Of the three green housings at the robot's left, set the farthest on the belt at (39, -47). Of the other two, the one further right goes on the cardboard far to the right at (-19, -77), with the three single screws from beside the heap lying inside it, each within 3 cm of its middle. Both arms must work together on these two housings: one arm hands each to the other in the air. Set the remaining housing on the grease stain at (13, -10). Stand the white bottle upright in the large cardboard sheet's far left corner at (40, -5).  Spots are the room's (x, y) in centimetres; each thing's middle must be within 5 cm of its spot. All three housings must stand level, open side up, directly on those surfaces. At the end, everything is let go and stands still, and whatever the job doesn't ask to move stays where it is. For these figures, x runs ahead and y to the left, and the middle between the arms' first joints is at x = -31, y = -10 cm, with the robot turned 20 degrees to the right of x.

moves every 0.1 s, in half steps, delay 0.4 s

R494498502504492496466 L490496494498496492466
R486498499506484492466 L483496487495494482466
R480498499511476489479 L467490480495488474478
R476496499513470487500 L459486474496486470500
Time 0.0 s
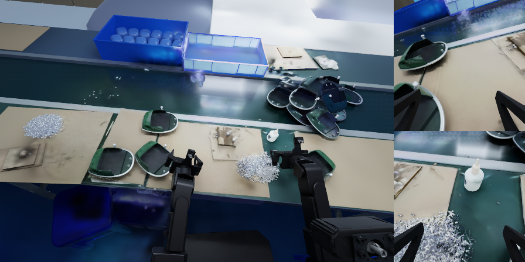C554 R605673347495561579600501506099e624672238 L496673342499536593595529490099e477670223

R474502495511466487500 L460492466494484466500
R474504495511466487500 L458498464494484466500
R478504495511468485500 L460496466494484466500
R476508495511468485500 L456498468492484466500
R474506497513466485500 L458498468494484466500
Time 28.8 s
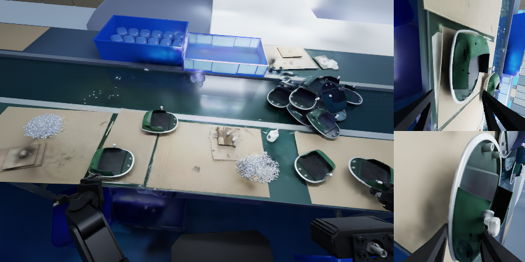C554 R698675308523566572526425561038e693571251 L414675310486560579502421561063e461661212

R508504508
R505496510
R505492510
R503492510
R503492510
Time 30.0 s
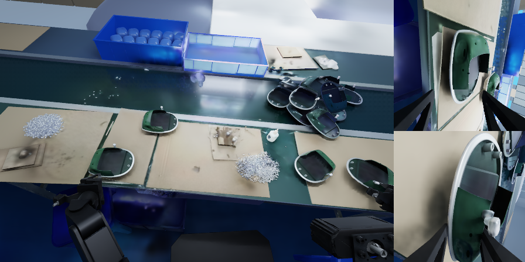C554 R700677309523565572525424560038e694576249 L414675310486560579502421561063e461661212

R500526500 L499514520
R500532498 L502526534498504498500
R502528498 L504532540498504498500
R504516502 L502526530
R506510502 L501520524
R504508502 L501518522498504500500
R502508500 L503520522
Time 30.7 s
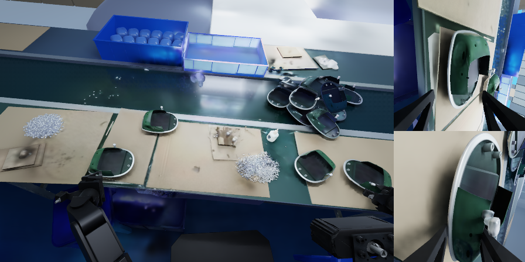C554 R699682309523565572525424560038e694580248 L413678314486560579502420560063e461662215

R500506500 L501512514
L501510512
L499508514
L499508516
L497508516
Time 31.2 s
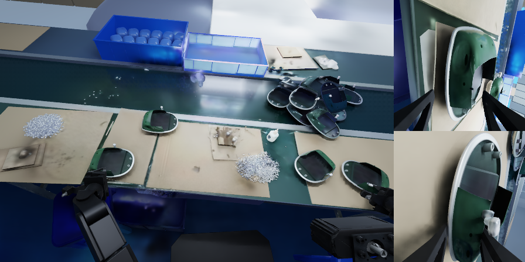C554 R700685309523565573525424560038e695583246 L413683320488560579501421561063e460662220

L497510514
L499508512
L500504506
hold
hold
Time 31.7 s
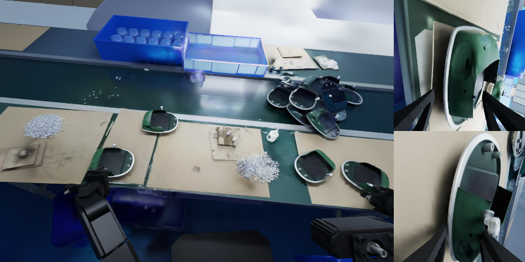C554 R700685309523565573525424560038e695584246 L413685322488560579501421561063e460662222

hold
hold
hold
hold
R500500500500500500521 L500500500500500500463
R500500500500500500521 L500500500500500500463
